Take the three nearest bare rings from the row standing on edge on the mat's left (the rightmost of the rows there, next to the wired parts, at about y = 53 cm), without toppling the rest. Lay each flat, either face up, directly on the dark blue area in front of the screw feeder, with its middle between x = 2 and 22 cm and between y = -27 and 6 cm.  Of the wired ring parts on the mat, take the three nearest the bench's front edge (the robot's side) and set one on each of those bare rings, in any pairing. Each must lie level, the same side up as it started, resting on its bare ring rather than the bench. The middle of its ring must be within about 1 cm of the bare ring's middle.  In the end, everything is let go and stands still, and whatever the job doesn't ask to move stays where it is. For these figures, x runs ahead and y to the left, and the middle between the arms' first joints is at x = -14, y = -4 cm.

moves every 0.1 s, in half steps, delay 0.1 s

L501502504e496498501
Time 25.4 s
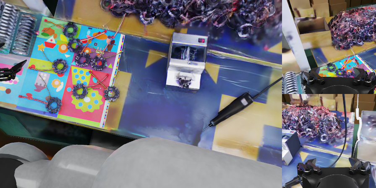C580 R631720267490557581599507508090e565703160 L403720323549563561579499438090e407699198

L501510514502500500500e488492500
L502522528504500497500e474484501
L504538538503500495500e462474504
L503552544503498495500e452468506
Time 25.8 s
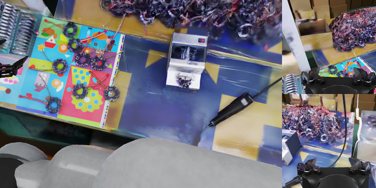C580 R631720267490557581599507508090e565703160 L403722328549560563579500439090e403697198

L499568545501494494500e446460507
L490584541496488493500e443456512
L478598533494482493500e444452514
L466610521491478496500e444450518
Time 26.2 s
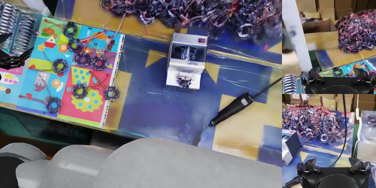C580 R631720267490557581599507508090e565703160 L402735338548556567583497444090e393689200

L451620508487474499500e445448522
L436622495486472503500e450450525
L424620477485472505500e456454523
L420610468483472508500e464458522
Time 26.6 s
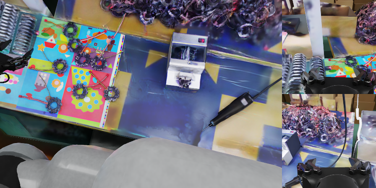C580 R631720267490557581599507508090e565703160 L392756339534560572592493462090e382679205

L423592463486474509500e471464520
L438566468489482508500e479474515
L460542476493490506500e488484509
L481516490496496503500e495494505
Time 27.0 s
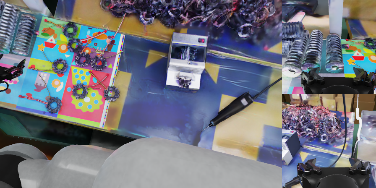C580 R631720267490557581599507508090e565703160 L379771333520568571597496477090e377673208

L495504497
hold
hold
hold
L502512510500498500483
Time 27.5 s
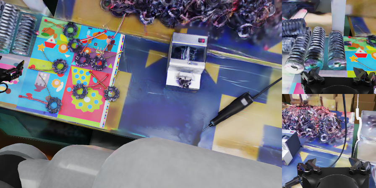C580 R631720267490557581599507508090e565703160 L378773332518569570598496478090e377672209

L506522519500498500483
L512532528500498500488
L511536532
L508530529
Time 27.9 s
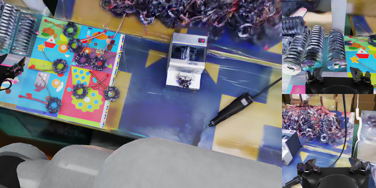C580 R631720267490557581599507508090e565703160 L380777336518569571598496479073e377676212

L502524522
L501516514
L502508508
L502504502500500500474
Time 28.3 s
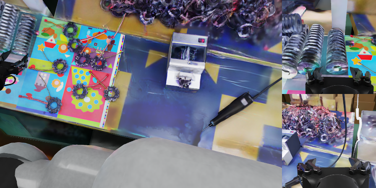C580 R631720267490557581599507508090e565703160 L380781340517569571598496480073e379680217

L502502500500500500474
L502502500500500500481
L500502500500500500487
L500502500500500500487
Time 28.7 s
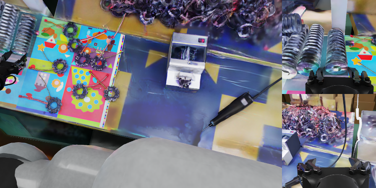C580 R631720267490557581599507508090e565703160 L380781340517569571598496480061e379680217

L500502498500500500487
L500488490
L499476484
L496462480
L496452478
L497466486
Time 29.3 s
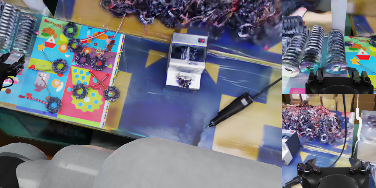C580 R631720267490557581599507508090e565703160 L380776337517569571598496480061e378677213

L502486498
L502496502
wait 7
L509498496498498498490
L519496494493496497490
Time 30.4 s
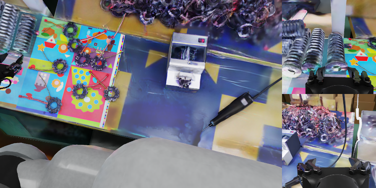C580 R631720267490557581599507508090e565703160 L380773335517569570598496480061e377674211

L540492486487494495490
L557490480482490493490
L571488477482490491490
L577486476481490490490
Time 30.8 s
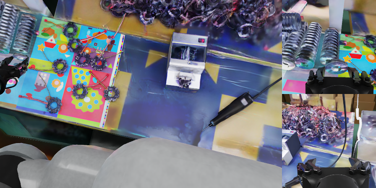C580 R631720267490557581599507508090e565703160 L388772331515576563599491487061e377674210

L575490476480490490490
L576494480481488490490e497502513
L576496482481488490490e490498522
L576500474478492490490
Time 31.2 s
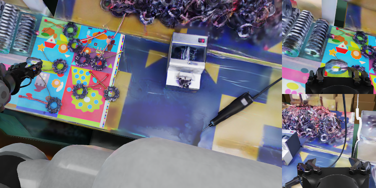C580 R631720267490557581599507508090e565703160 L402771325515584553599483499061e378676210

L577498476480490490490
L575498478481488490490e503518526
L577500478480490490490e495510536
L571498479480492492490
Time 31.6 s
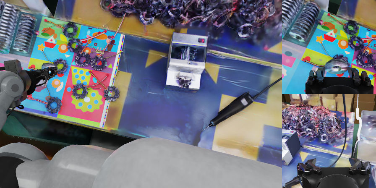C580 R631720267490557581599507508090e565703160 L417771319517590540597477511061e379680214

L575500478480490492490
L575500478480488490490e503518542
L575498478480490490490e494508550
L567500478480490492490
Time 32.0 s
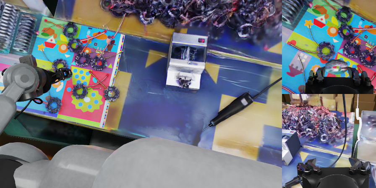C580 R631720267490557581599507508090e565703160 L431771313520594526594474523061e381684221

L571502477480488492490
L573502479480488490490e502512551
L575500478481488490490e494502560
L563502479480490494490
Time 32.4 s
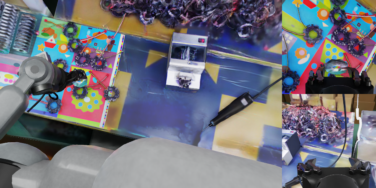C580 R631720267490557581599507508090e565703160 L446770308525596513589472536061e383689230

L570504473478488492490
L571502479480486490490e514518548
L571502477480488490490e507506554
L563504479478490492490
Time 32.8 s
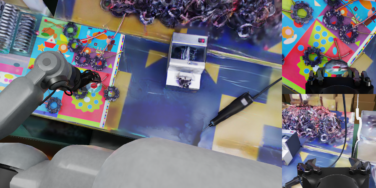C580 R631720267490557581599507508090e565703160 L460770302530595500584473548061e386692238

L568504476478488492490
L569504478480486492490e522518538
L570504475480488490490e516508546
L563504477478488492490
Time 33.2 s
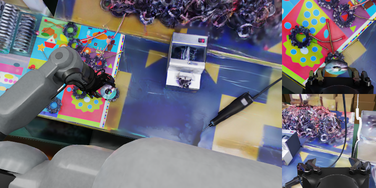C580 R631720267490557581599507508090e565703160 L474770297537592488578477559061e391697245

L567504476478488492490
L569504478478488492490e527516533
L568504476478488492490e524510536
L565506478478488492490
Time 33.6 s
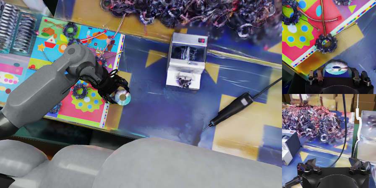C580 R631720267490557581599507508090e565703160 L488769292544587477571483569061e397701251

L566512474478486490490
L565518476478486492490
L559524478480488494490e537522511
L551524481482490493490e531516510
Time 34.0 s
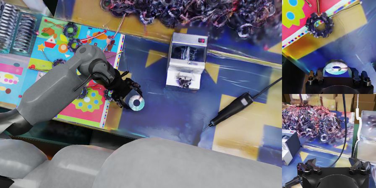C580 R631720267490557581599507508090e565703160 L502771287551580468563490577061e404705253

L536522486485492495490
L527522492489494496490
L520522496494496499490
L518520496496496499490
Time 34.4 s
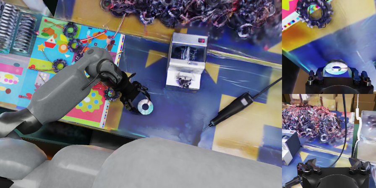C580 R631720267490557581599507508090e565703160 L509775285556575464559495580061e409708254

L516514497496496499490
L509512496
L507510496498498498490
L506510499
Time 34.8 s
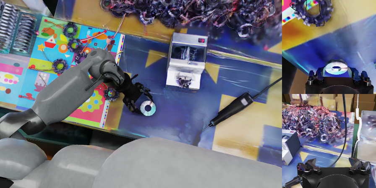C580 R631720267490557581599507508090e565703160 L511777284557573463558497582061e411710253

L504512499e515508493
L504512499e517510492
L504510497
L502508500
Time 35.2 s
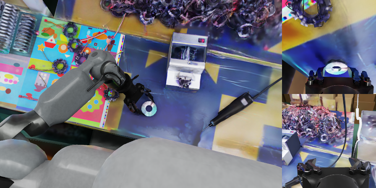C580 R631720267490557581599507508090e565703160 L512779284557573463557497582061e413711252

L502506500498500500514
L502504502498500500513
L500500502500500500511
hold
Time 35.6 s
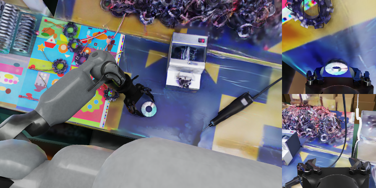C580 R631720267490557581599507508090e565703160 L512780284557573462557498582071e414711252

hold
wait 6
L498492500
L498482500
L487464507507504503500
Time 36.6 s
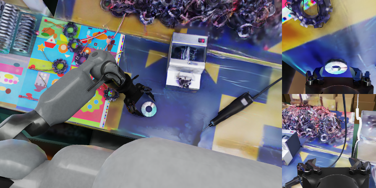C580 R631720267490557581599507508090e565703160 L512779284557573462557497582072e413711252

L476452511513506505500
L459454519518510507500
L451462520520512506500
L440480527522512508500
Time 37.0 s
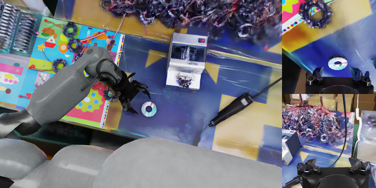C580 R631720267490557581599507508090e565703160 L505772286552578466562492578072e407707253

L436490526524512507500
L434496526522512510500e443456512
L434496526522512510500e442452516
L432496528522514508500
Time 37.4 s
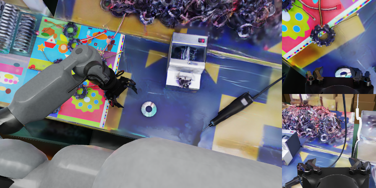C580 R631720267490557581599507508090e565703160 L492771291545586476569484571072e397700254

L433496524522514508500
L433498524522512510500
L436496526522512508500
L434496526520512508500e453446501
